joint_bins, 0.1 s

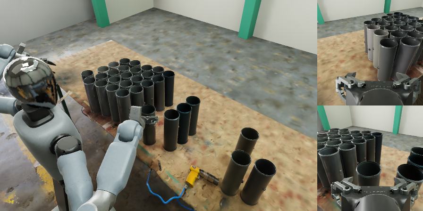R joints -157 17 147 135 103 -39 -3, 421 -229 299, 74 47 -48, 54 -84 0, 103. L joints 145 -33 -139 -90 -51 33 80, 305 568 302, 72 -40 -56, -49 -87 -1, 103. Camera -146 -866 1080, 55 53 -64, 69 -72 0

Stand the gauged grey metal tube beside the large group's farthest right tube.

128 127 128 129 129 129 130 255 128 128 128 128 128 128 128 255
